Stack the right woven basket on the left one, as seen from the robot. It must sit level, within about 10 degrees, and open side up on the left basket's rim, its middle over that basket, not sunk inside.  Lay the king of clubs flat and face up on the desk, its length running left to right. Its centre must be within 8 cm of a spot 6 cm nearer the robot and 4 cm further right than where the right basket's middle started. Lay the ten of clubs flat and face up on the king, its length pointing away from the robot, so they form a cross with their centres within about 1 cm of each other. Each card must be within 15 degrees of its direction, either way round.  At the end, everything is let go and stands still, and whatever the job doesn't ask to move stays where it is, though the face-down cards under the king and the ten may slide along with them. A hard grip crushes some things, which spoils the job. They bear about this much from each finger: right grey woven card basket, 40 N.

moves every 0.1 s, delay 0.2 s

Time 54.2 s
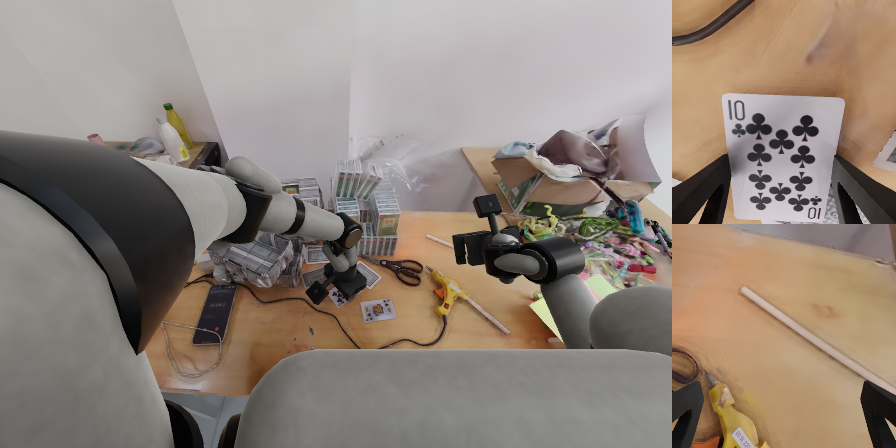C546 R584622352512567573598479503089e592602242 L504665341500600500437500578056e467550308

L502490498499497500500
L504480496499494500500
L508482494499488500500
L510489496500482500500
L512496492499480500500
L514498489498480499500
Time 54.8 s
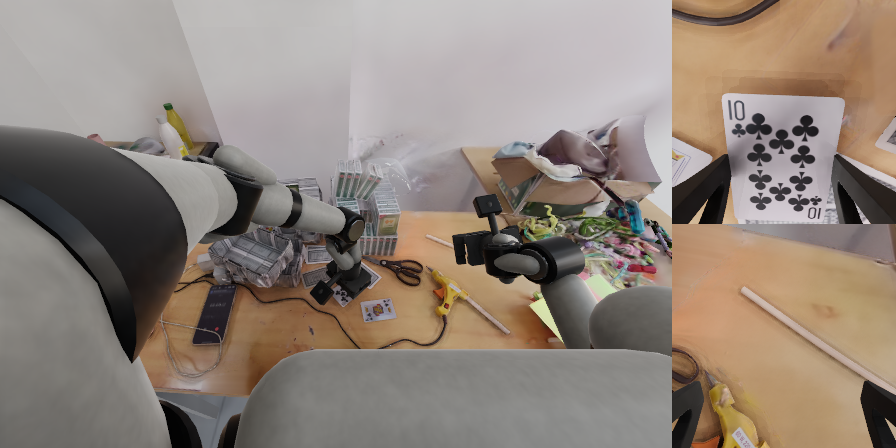C546 R584622352512567573598479503089e592602242 L507661340499600501430498571056e465548308

L516499489499480498500
L516498489499481498500
L515498489498481499500
L515497490498480499500
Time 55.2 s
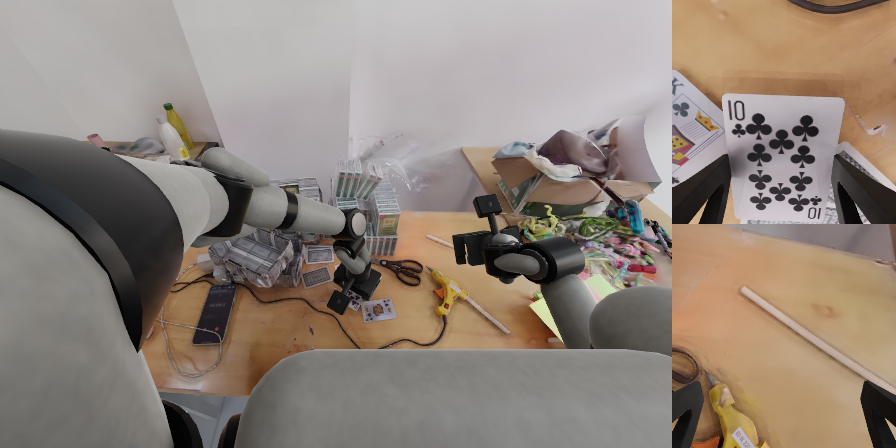C546 R584622352512567573598479503089e592602242 L512660337499600501413498550056e462549307

L516497490499480498500
L516498490499480498500
L515498490498480499500
L516498490498480499500
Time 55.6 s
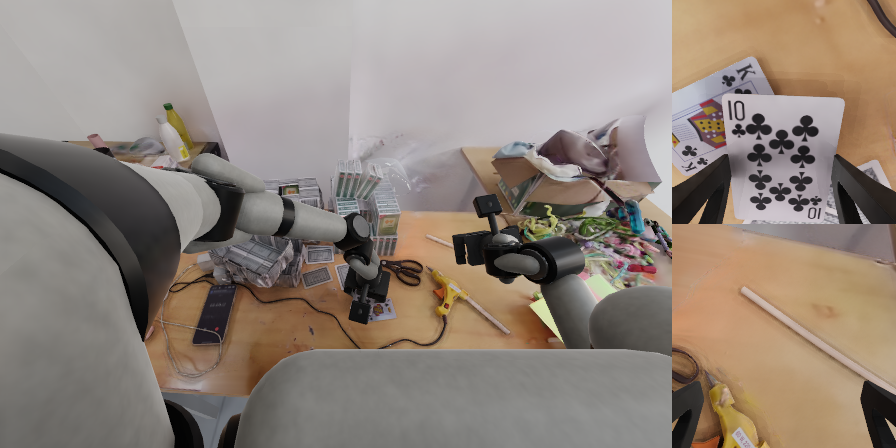C546 R584622352512567573598479503089e592602242 L518659333499600501403499525056e460550306

L516498490499481498500
L514499490499482498500
L508499493498488499500
L505503496498494499500
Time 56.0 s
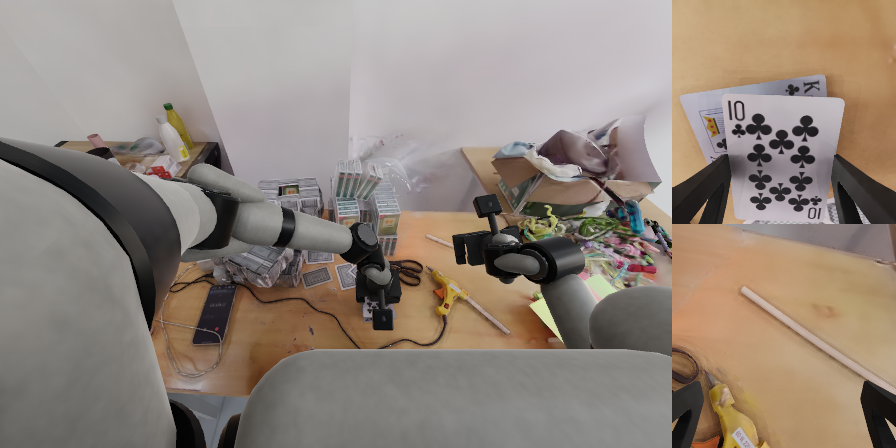C546 R584622352512567573598479503089e592602242 L524659330500600501400500498056e458553305

L504505499499496499500
L505506498499496499500
L504507499499497499500
L503504500
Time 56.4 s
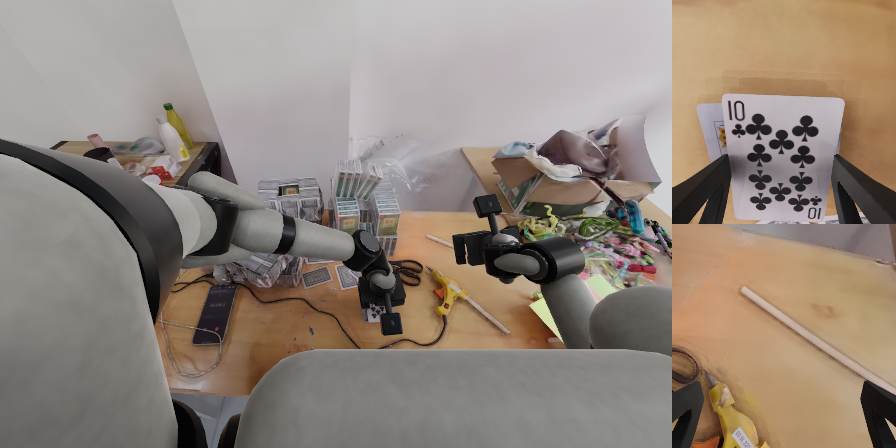C546 R584622352512567573598479503089e592602242 L526660328500600500401500490056e458555305

L502504501
L502505502
L502505502
L502502501
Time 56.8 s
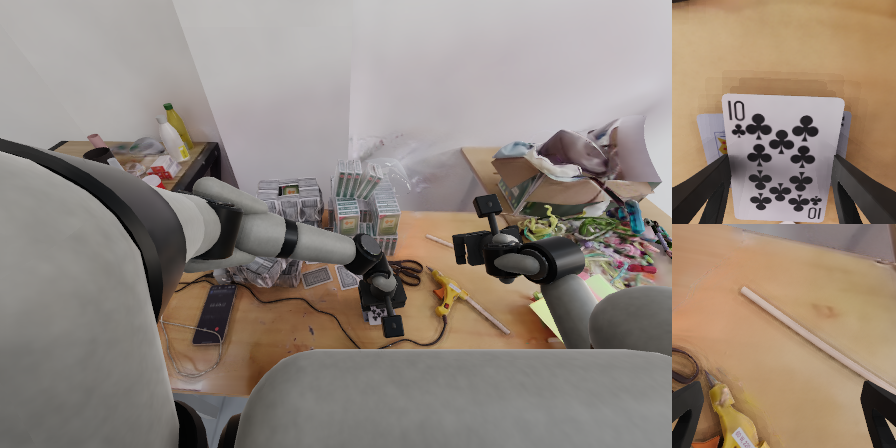C546 R584622352512567573598479503089e592602242 L526662327500600499401500488056e458557305

L502500502
L502500502
L502500502
L502500502
L502499501
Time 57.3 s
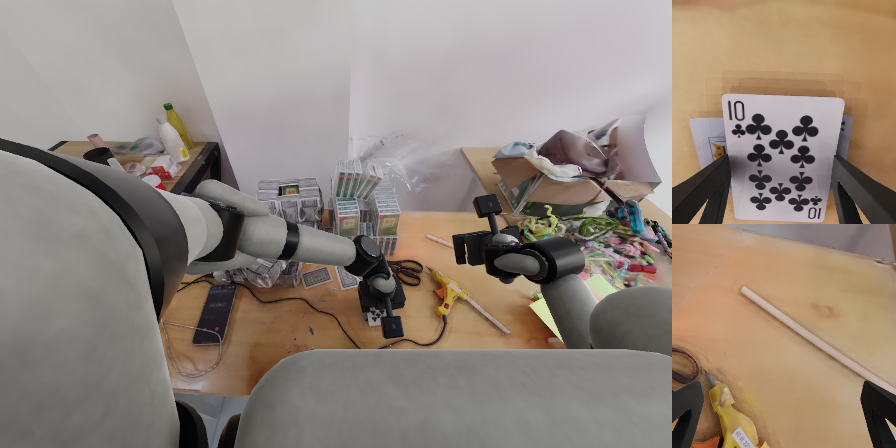C546 R584622352512567573598479503089e592602242 L526663327499600499401499488056e459558305

L502499501
hold
hold
hold
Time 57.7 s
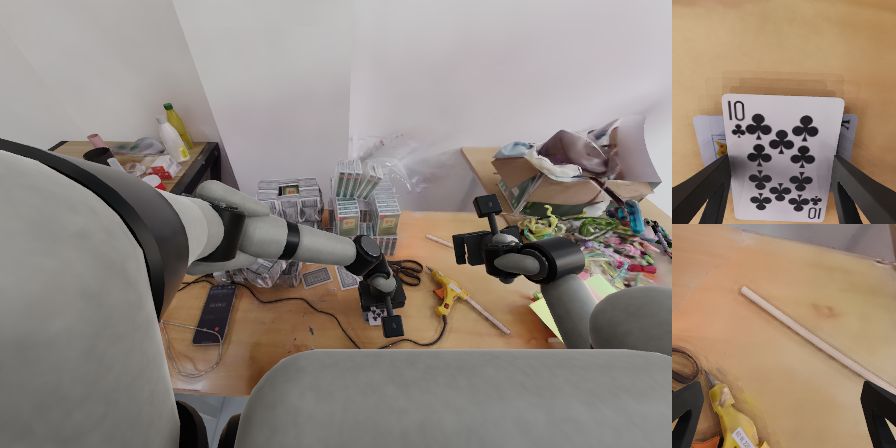C546 R584622352512567573598479503089e592602242 L526664328500600499401500487056e459558305

hold
L500499500500500500516
L500499500500500500516
L500499500500500500511
hold
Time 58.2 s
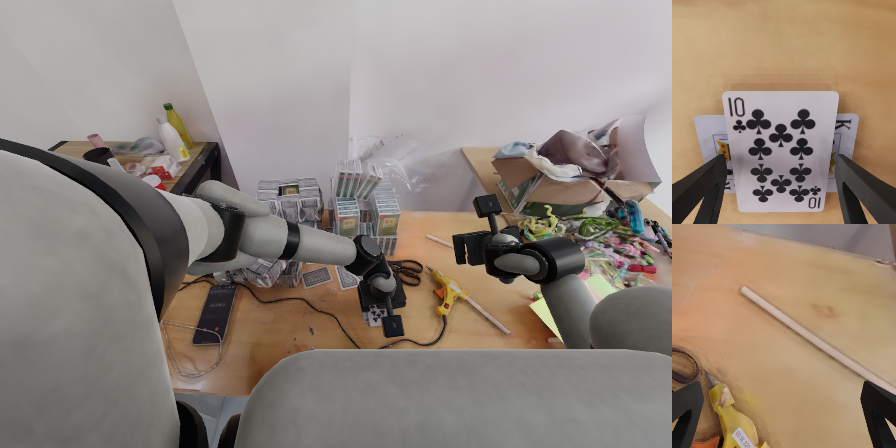C546 R584622352512567573598479503089e592602242 L526664328500600499401500487065e459558305

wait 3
L500492500
L500485500
L501471500
L497461502
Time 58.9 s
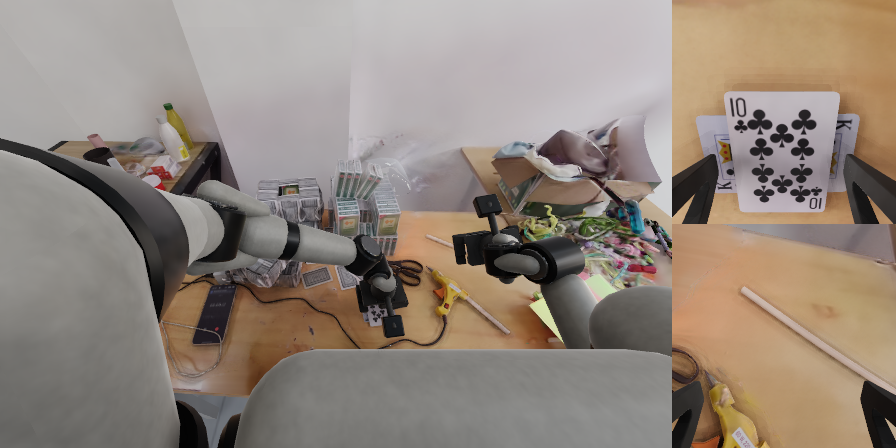C546 R584622352512567573598479503089e592602242 L527663327501600499401501488071e458557305

L496456503
L496455504
L496473502
L496489502
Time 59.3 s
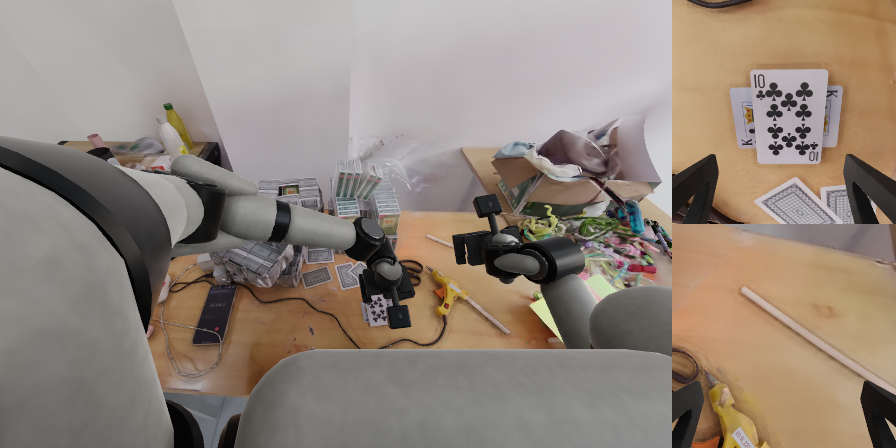C546 R584622352512567573598479503089e592602242 L528648327501600499401501489071e455549305

L496500499
L497500498
L497500498
L497500497
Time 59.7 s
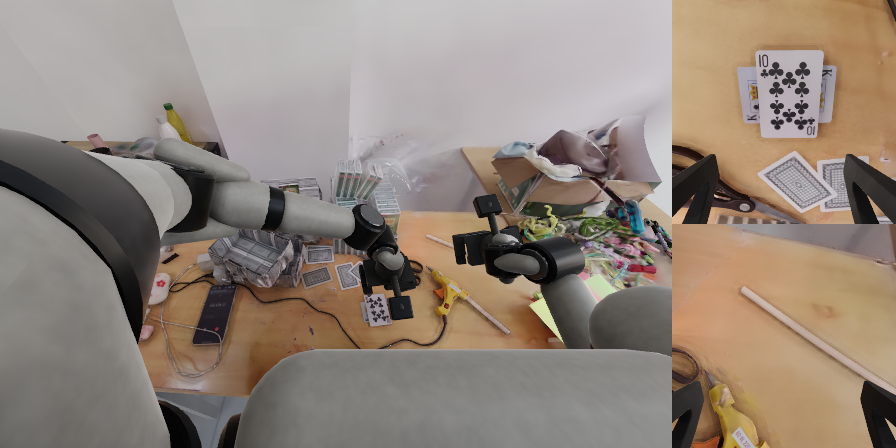C546 R584622352512567573598479503089e592602242 L527643329501600500401501488071e453545305

L498500498
L499500498
L499500498
hold
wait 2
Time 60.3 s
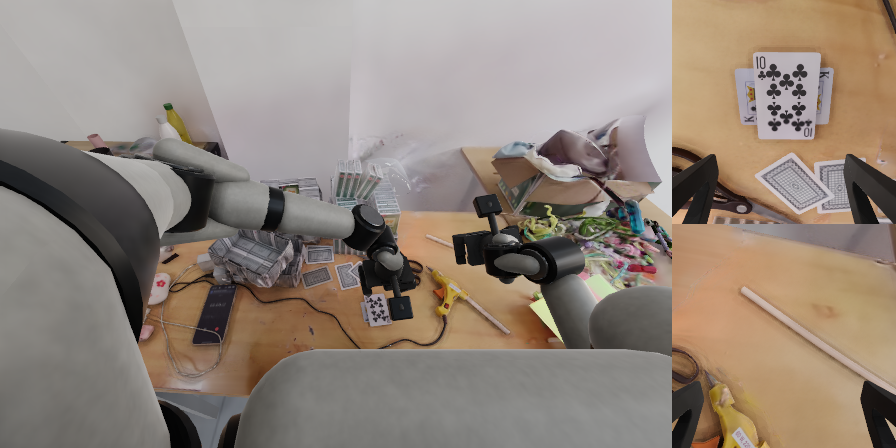C546 R584622352512567573598479503089e592602242 L527643328501600500401501488071e453545305

hold
hold
hold
hold
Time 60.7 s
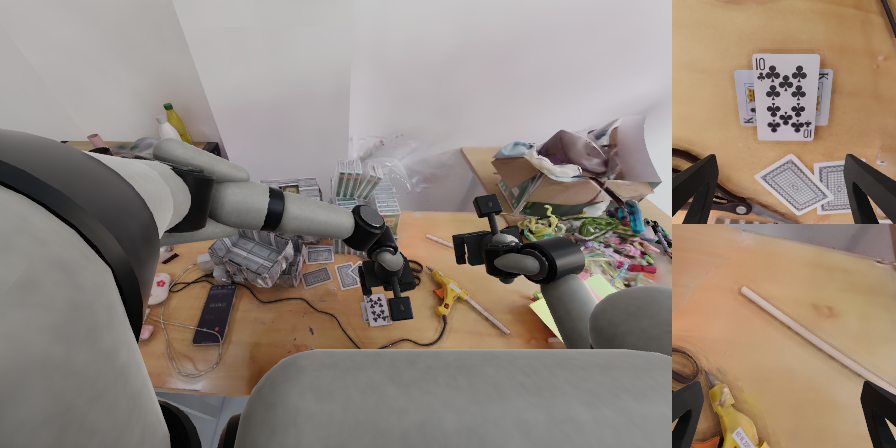C546 R584622352512567573598479503089e592602242 L527643328501600500401501488071e453545305

hold
hold
hold
hold
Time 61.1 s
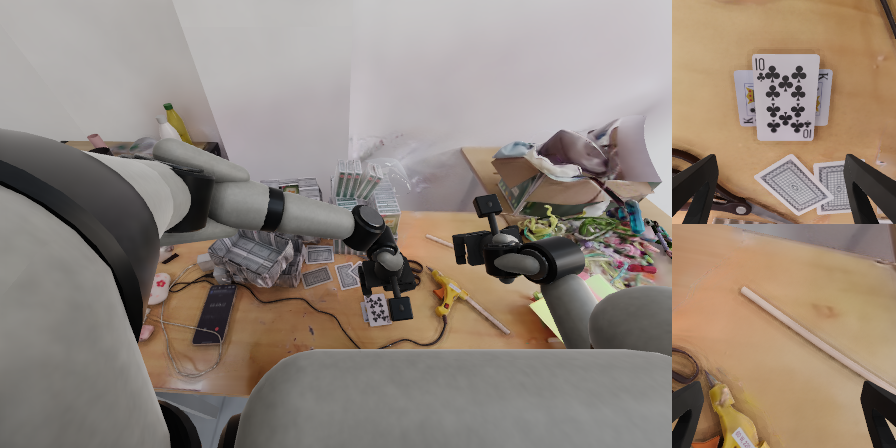C546 R584622352512567573598479503089e592602242 L527643328501600499401501488071e453545305

hold
hold
hold
